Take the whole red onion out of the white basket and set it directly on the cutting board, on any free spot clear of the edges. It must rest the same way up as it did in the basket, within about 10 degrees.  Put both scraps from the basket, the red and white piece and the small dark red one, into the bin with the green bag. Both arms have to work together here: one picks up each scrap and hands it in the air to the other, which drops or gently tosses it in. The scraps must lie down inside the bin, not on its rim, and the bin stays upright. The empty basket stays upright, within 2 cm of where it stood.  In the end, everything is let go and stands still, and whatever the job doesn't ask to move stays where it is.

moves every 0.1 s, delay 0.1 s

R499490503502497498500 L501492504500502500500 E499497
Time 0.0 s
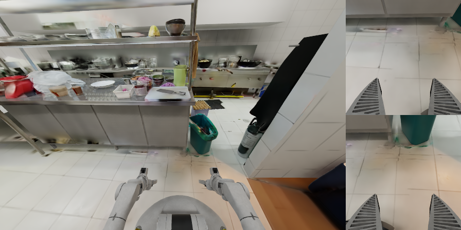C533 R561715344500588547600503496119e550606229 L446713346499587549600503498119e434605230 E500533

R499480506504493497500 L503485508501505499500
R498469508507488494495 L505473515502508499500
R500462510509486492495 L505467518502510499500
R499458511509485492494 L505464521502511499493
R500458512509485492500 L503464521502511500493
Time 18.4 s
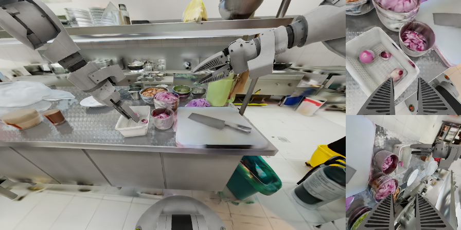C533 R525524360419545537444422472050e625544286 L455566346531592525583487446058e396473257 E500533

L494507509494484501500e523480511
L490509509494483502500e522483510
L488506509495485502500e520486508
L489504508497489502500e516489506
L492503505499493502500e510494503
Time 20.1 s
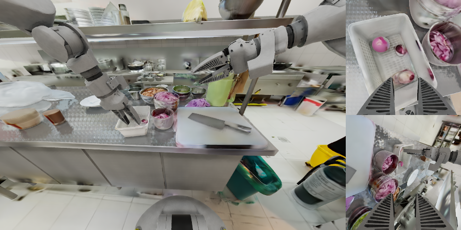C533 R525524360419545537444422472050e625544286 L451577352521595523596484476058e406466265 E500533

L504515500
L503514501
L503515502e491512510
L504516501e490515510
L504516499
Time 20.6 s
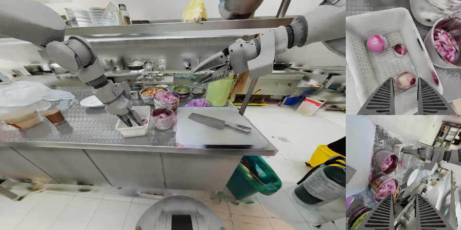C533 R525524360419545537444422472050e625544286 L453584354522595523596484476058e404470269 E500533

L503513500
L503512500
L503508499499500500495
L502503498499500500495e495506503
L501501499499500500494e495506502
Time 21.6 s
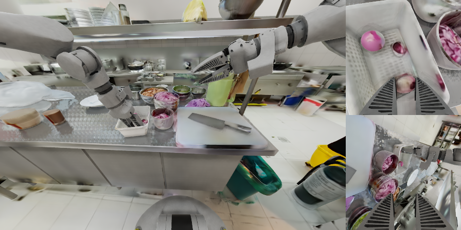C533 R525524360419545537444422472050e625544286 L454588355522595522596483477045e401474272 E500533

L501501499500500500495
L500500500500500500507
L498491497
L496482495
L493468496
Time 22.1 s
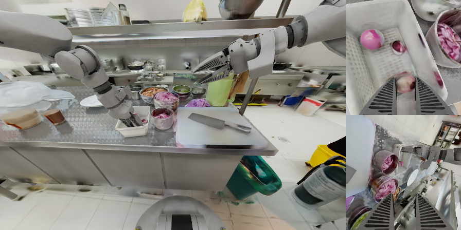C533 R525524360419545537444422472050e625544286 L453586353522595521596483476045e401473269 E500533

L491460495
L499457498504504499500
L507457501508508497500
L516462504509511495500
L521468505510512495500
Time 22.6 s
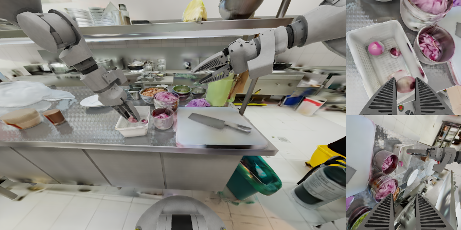C533 R525524360419545537444422472050e625544286 L455566352528592526592482465045e399472262 E500533

L522473505509512495500e490508490
L523476503509512495500e491507491
L522474503510512495500
L523473503510513495500
L513487501504507497500
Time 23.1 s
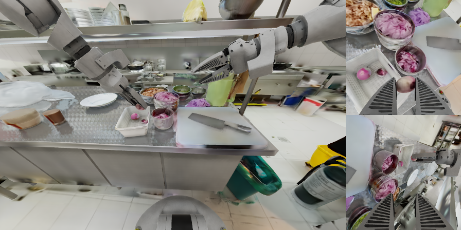C533 R525524360419545537444422472050e625544286 L466552355540585535582484444045e395475258 E500533

L504500498e500499499
hold
L501497502
L501497502
L500497502
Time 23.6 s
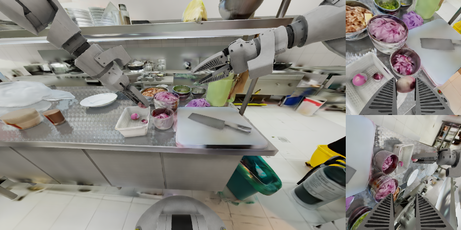C533 R525524360419545537444422472050e625544286 L468551354543584534579483441045e394476258 E500533

L500498502
L500498501
hold
L501498504502500499500e498502500
L506494514504501498500e499502502
L514489525507502496500e501501507
L519485536510504495500e502500511
L525478543513506495500e504500514
L533473545516509494500e504501517
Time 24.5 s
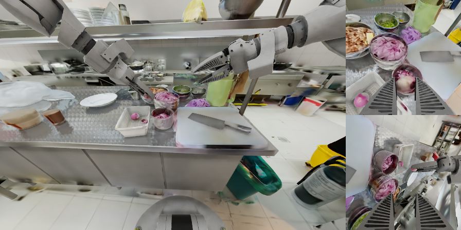C533 R525524360419545537444422472050e625544286 L476542369551574545575488434045e394477261 E500533

L539470542517513494500e505502519
L544468533518518496500e505502520
L547471521519521498500e505504521
L550477506519524500500e505505521
L549485492518527502500e505506521
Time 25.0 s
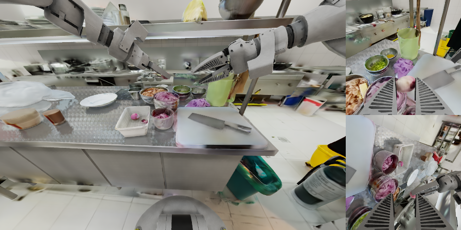C533 R525524360419545537444422472050e625544286 L496525384569555548552509415045e396478269 E500533

L544495481516529504500e505507521
L536505473514528506500e505508521
L528514469512526508500e505508518
L520520469510523509500e504507516
L512521473507519508500e504506514
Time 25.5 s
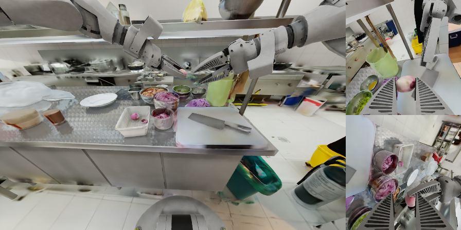C533 R525524360419545537444422472050e625544286 L514523372582552525504538408045e398481278 E500533

L506519479505515507500e503505511
L503513488503509504500e502504507
L502507495500503501500e501502503
L501503499
L501502499
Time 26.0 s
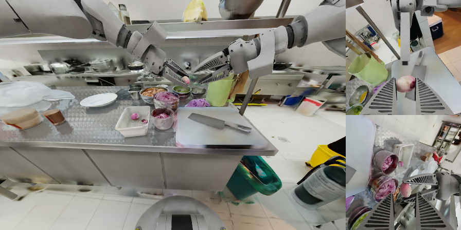C533 R525524360419545537444422472050e625544286 L516529365581557514484544412045e399483281 E500533

L500502499
L500502499
L500502499
L500502499
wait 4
R495502502
R490505504
R486506504
R485506503
R489504502
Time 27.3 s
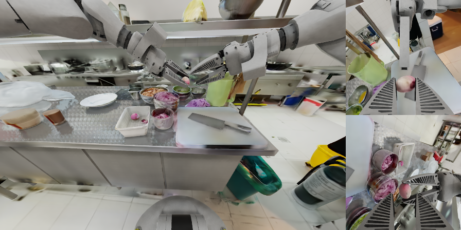C533 R522525362419545538444422472050e624545288 L517529365581557514484544411045e399483282 E500533

R489505503
R488506505e498499503
R486506504e498499503
R489503505
R491502503
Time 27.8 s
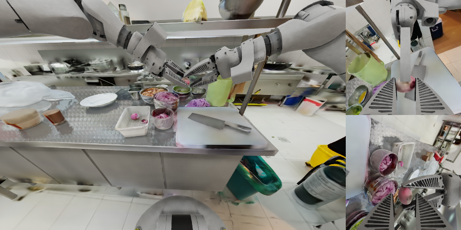C533 R516529364419545538444422472050e623546290 L517529365581557514484544411045e399483282 E500533

R493501502
R494501502
R496501501500500500495
R498500500500500500495
R499499500500500500494
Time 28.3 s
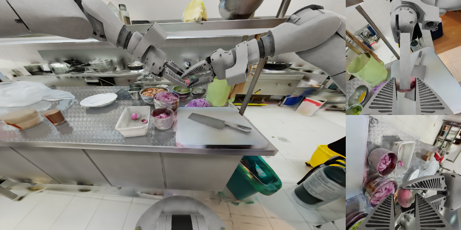C533 R514530365419545538444422472046e621547291 L517529365581557514484544411045e399483282 E500533

R499499500500500500494
R499500500500500500494
R500500500500500500494
R500500500500500500494
R500500499500500500494
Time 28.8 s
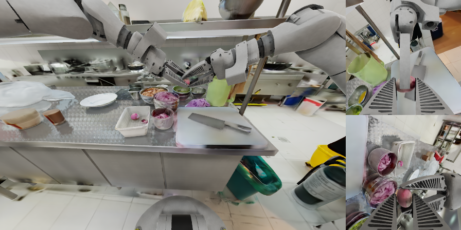C533 R514530365419545538444422473034e621547291 L517529365581557514484544411045e399483282 E500533

R499499499500499500494
R499499499500499500495
R499499499500500500495e502497498
R500499499500500500507 L500499500501500500517
R500498499 L499498500501500500517
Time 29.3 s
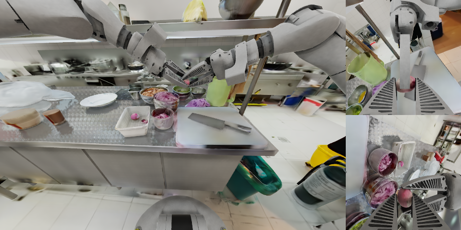C533 R514530365419545537444422473033e621547291 L516529364581558514484543411048e399483281 E500533

R502497499 L494494500501500500510
R504497498 L490491499
R505498498 L491491501
R515491495 L483485500
R524484491 L473478498
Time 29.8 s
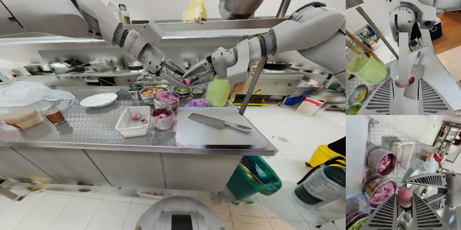C533 R515528364419545537444422472033e622545290 L513528363581558513484543411060e398483280 E500533

R530479490 L469474498
R532479489 L470474498
R521487495 L482483500
R509496500 L493491503
R502500500 L498496502
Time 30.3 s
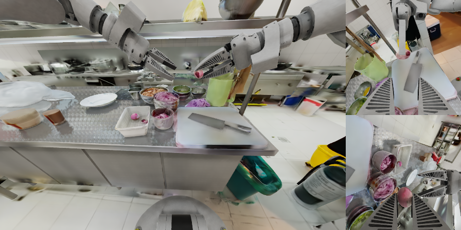C533 R526520359419545537444422472033e626540286 L502519361581558513484543411060e395484275 E500533

L498497502
L499497502
L499497501
L499498501
hold
hold
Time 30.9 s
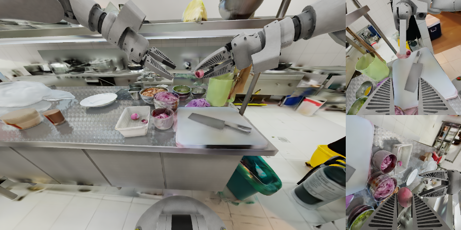C533 R526520360419545537444422472033e627540285 L502519362581558514484544412060e395484275 E500533

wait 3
R518510512501504498500e503502495
R568539541501514490500e507506484
R632577563499526479500e512507473
R596558539498518484500e508505480
R619569523494520480500e509503478
R590548515496515485500e506501484
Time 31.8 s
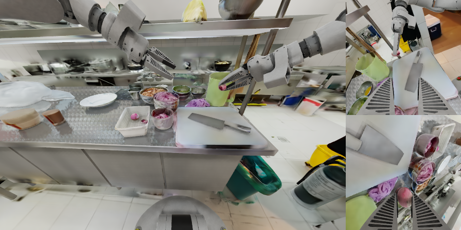C533 R574545380450564559419442494033e630542276 L501519362581558514484544412060e395484274 E500533

R620562500492518480500e507499479
R649566487490521474500e508496477
R597546485491514484500e505497484
R550524486494507492500e502498492
R526511493497503496500e501499496
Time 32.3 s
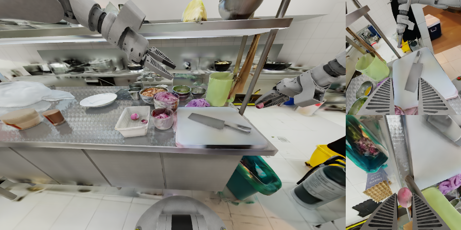C533 R622567376485580558408468520033e633541269 L502519362581558514484544412060e395484274 E500533

R511505497
R502498500
R501498500
hold
hold
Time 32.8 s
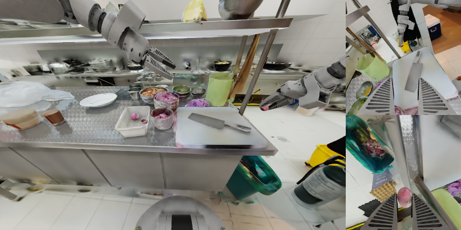C533 R626569375487581557407470522033e633542268 L502519362581558514484544412060e395484274 E500533

hold
R507506503500504501500e500503497
R526523510499511505500e499511498
R551550513497520510500e497522499
R568570508496526512500e495530498
R576586495494528512500e495533494
R569586483494525509500e495529492
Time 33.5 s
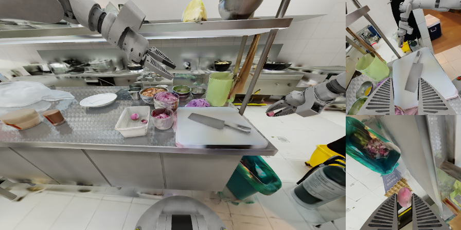C533 R650588380495581558422460549033e632548267 L502519362581558514484544412060e395484274 E500533

R546560482495516506500e497520493
R517533488496506503500e498509497
R504506498
hold
hold
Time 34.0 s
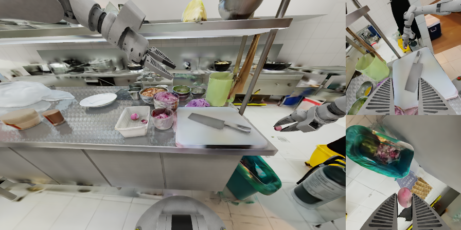C533 R666607375501584554436459565033e631555266 L502519362581558514484544412060e395484274 E500533

hold
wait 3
R499500500500500500520
R500500500500500500520
R500500500500501500512
hold
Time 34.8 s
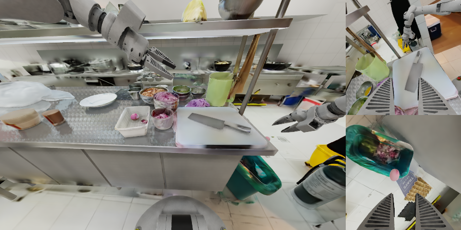C533 R666607375500584554436458565050e631555266 L502519362581558514484544412060e395484274 E500533

hold
hold
hold
R492492500501497499500
R484484500501494498500
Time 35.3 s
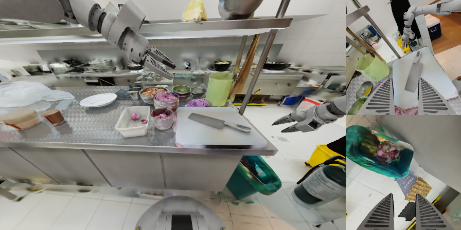C533 R665606375500584555436458565051e631555265 L502519362581558514484544412060e395484274 E500533

R475478498501491496500
R469470499501488495500e501496497
R466473497500487495500e501494500
R464467501502487495500
R466465501502488495500
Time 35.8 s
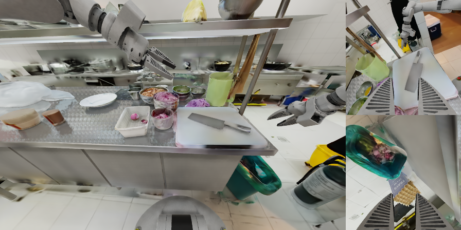C533 R651593375496583556423461551051e632551264 L502519362581558514484544412060e395484274 E500533

R466467499502488495500
R468464500502488494500
R467465500502487494500
R467457502504487494500e501482508
R467455503504488495500
